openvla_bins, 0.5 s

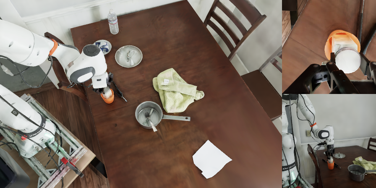R -200 -25 1124, 1 45 89, 60 -72 36, 44. Camera 1123, 0 -45 -89

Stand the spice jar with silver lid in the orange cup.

128 129 131 128 128 128 12
